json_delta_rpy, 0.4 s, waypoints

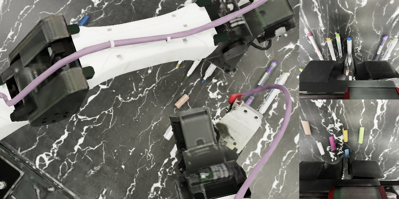R 249 -61 17, 37 -2 -93, 1 -100 2, 11. L 441 26 19, 34 1 -94, 1 -100 -1, 12. Camera 178 -4 760, 15 12 -98, 58 -82 -2

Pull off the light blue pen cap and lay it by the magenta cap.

{"right": {"position": {"x": 1.4, "y": 2.0, "z": 2.8}, "rotation": {"roll": 0.4, "pitch": -0.2, "yaw": -0.1}, "grip": 0.00}, "left": {"position": {"x": 0.1, "y": 0.1, "z": 0.0}, "grip": 0.00}}
